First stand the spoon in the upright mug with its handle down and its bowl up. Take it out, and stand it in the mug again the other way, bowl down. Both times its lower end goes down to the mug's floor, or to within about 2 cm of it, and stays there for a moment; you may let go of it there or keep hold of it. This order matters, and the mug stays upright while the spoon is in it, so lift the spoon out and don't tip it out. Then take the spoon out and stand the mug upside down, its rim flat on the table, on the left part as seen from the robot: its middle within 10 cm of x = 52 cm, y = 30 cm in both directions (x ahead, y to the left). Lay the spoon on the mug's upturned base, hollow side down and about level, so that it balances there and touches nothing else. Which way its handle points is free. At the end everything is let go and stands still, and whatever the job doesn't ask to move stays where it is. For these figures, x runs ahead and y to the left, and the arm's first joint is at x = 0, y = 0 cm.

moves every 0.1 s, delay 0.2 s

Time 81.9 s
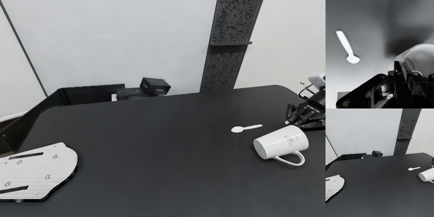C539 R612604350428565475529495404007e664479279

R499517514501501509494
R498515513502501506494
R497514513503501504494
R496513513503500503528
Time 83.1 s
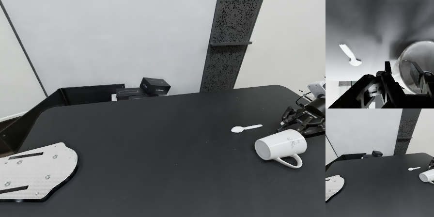C539 R613609353423558475529497404035e668488281

R500498503
R500497501
R501498499
R507497499
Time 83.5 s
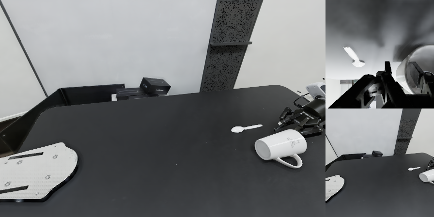C539 R612610354422558476528498404035e668490282

R513496499
R523491501
R531487501
R527484497500498492500
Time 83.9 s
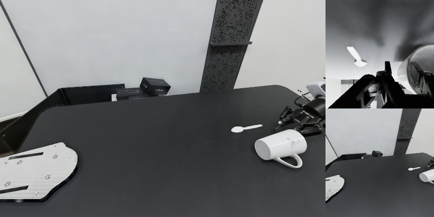C539 R614609356422558478527499404035e668490281

R520483493500497484500
R509477489501496476500
R502471485501496470500
R496467481501497466500
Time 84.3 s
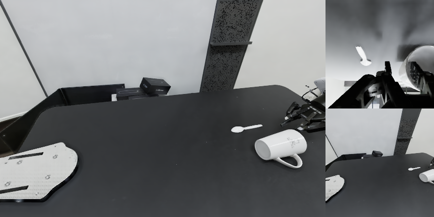C539 R619605359425564481526500403035e667485280

R495466477501497465500
R494469473502498464540
R493473471502499465540
R491479471503500465540
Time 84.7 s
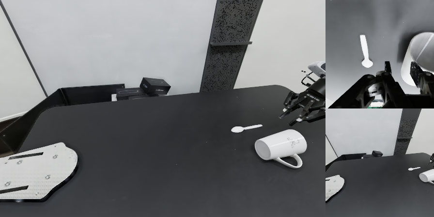C539 R614596359447583482528497404037e655469277

R489483471503500466540
R487489473504500466533
R485492475504501467523
R484496477505501468514
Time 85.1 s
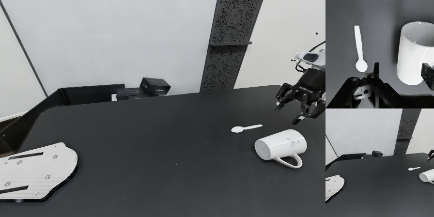C539 R605592353479596484528491404079e638457271

R484498480506501468505
R485500482506501469500
R485502484507501469500
R486503485507501469500
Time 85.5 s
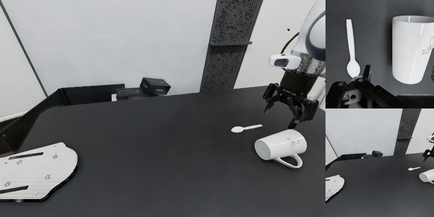C539 R597592349505599488526487404089e625454269

R487505485506501469500
R488507488506502469500
R490509494505502472500
R495509500505502476500
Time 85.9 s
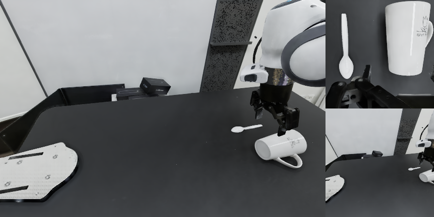C539 R588595342535593495523486404089e612456268

R499509504505502479500
R502508506505502481500
R504506507505502483500
R503504507504501485500
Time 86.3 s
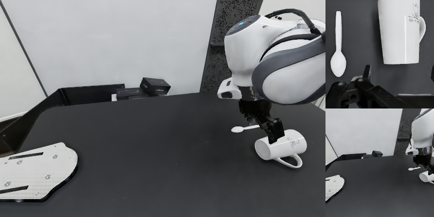C539 R584597340550587497521485403089e603460269

R503503506504501486500
R504501507504501488500
R506501506505501483500
R507502506506501478500
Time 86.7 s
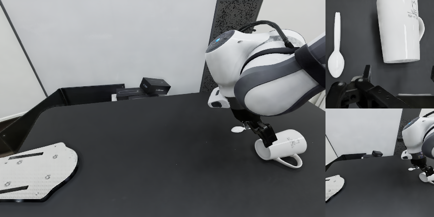C539 R582600339558582498520484403089e598464270

R506501506506501480500
R504501508506500486500
R506499510505500491500
R509495511504501493500
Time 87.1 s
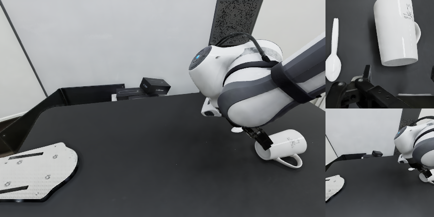C539 R581601338569573500518483403089e593469271

R511493511504501494500
R510493509504501495500
R507496506503501496500
R504498502502501498500
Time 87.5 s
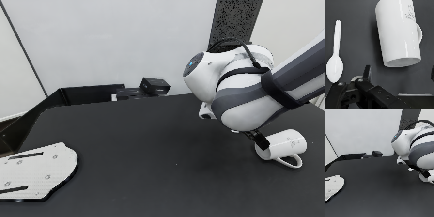C539 R583601340571570501517485403089e591471271

hold
hold
hold
hold
